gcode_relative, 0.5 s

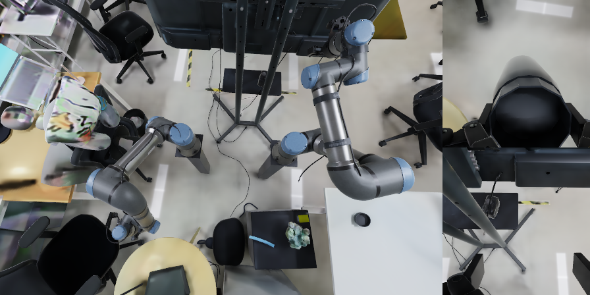R 370 -357 1271, 49 2 -87, 3 -100 -1, 87. L -559 636 581, -2 8 -100, 99 15 -1, 72. Camera -348 -3 2055, 28 8 -96, 10 -99 -5

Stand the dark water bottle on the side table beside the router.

T2 G91 G1 X12.5 Y18.1 Z220.8 A2.2 B1.2 C-7.1 S55.2
